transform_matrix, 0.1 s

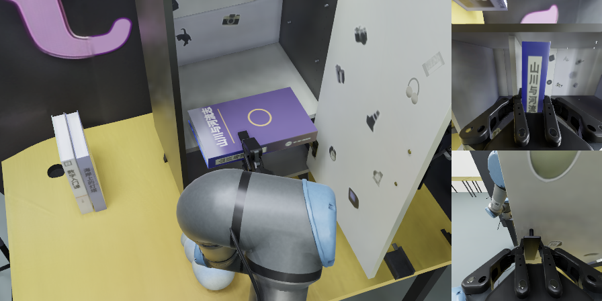R 268 -223 557, -2 82 -57, 100 3 0, 33. L 545 32 375, 100 -3 -1, 1 0 100, 37. Camera -190 322 1307, 60 -20 -77, -32 -95 0
right matrix: -0.018 1.000 -0.020 0.268 0.571 0.027 0.820 -0.223 0.821 0.003 -0.572 0.557; gripper: 0.033
left matrix: 0.035 0.007 0.999 0.545 0.999 0.003 -0.035 0.032 -0.003 1.000 -0.007 0.375; gripper: 0.037

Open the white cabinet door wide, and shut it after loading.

right gripper: 0.000
left matrix: 0.017 0.007 1.000 0.560 1.000 0.003 -0.017 0.030 -0.003 1.000 -0.007 0.372; gripper: 0.000
